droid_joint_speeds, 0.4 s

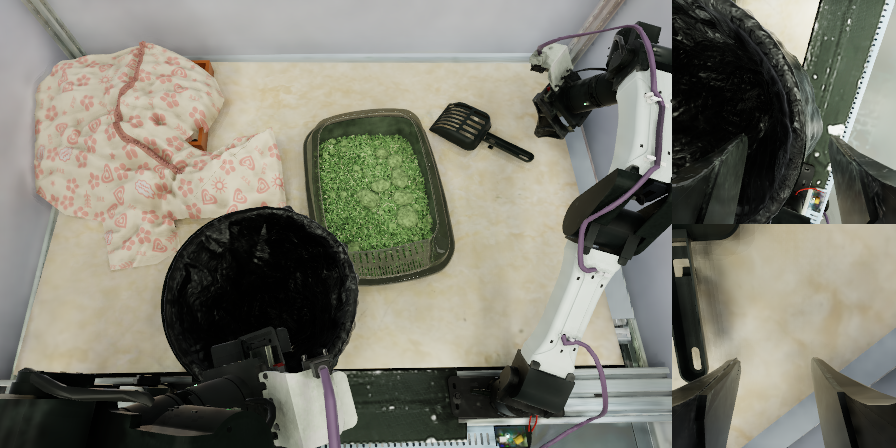R joints -20 148 149 -75 -26 -67, 527 -451 75, 38 34 -86, 76 -65 8, 52. L joints -93 70 95 -79 -16 -10, 31 62 307, 23 -59 -77, -96 -25 -10, 60. Camera 39 3 789, 35 -2 -94, -2 -100 1

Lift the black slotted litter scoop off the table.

[0.24, -0.24, -0.43, 0.08, 0.07, 0.21, 0.40, -0.01, -0.20, -0.64, 0.42, 0.01, 0.00, 0.30]
